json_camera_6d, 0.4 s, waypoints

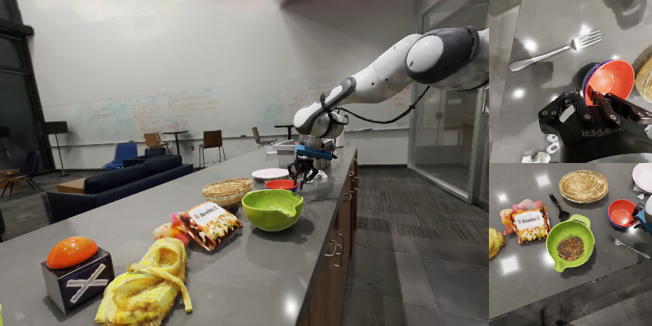R 227 97 1004, -19 96 20, -98 -20 5, 26. Camera 341, -8 -98 -19
{"arm": {"position": [0.227, 0.097, 1.004], "rotation": [-0.085, 0.185, -0.979, -0.978, -0.201, 0.047], "gripper": 0.026}}

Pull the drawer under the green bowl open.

{"arm": {"position": [0.239, 0.045, 0.988], "rotation": [-0.086, 0.183, -0.979, -0.977, -0.209, 0.046], "gripper": 0.032}}
